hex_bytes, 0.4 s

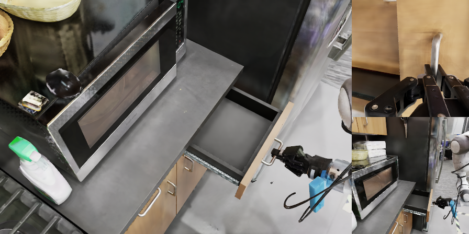R 316 1001 485, -77 36 53, -28 -93 22, 12. Camera 904, 0 85 53, 100 0 0

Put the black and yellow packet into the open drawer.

8177F37F97F17FB806914
